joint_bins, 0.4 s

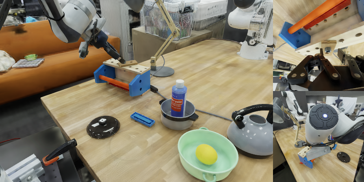R joints 37 30 11 -110 -71 138 118, 533 427 153, 63 -18 -76, 27 96 0, 44. Camera 169 -337 451, 43 75 -49, 85 -52 -5

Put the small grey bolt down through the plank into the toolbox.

130 108 134 119 144 120 116 127
